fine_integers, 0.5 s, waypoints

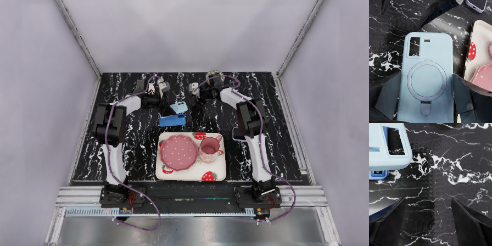R 504 -15 53, 13 87 -48, 96 1 26, 66. L 429 86 95, 14 -92 -37, -92 -26 29, 75. Camera -171 15 976, 50 1 -87, 0 -100 -1
50385,-1466,5343,-15033,-17696,-11603,6609,42883,8642,9467,17639,-10777,9051,7518

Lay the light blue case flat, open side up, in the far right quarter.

52080,-3902,16671,-9494,-19359,-19868,8744,45304,8141,20962,18074,-1860,3802,3442
